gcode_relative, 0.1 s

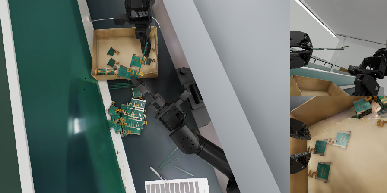R 227 -243 68, -5 40 -91, -52 -80 -32, 27. L 347 -72 228, 45 -87 21, -24 -34 -91, 3. Camera 356 117 766, -6 -19 -98, -95 30 0

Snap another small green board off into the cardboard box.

T1 G91 G1 X-0.1 Y0.4 Z-0.4 A0.0 B0.0 C0.0 S28.1
T2 G91 G1 X0.0 Y0.0 Z0.0 A0.0 B0.0 C0.0 S0.0
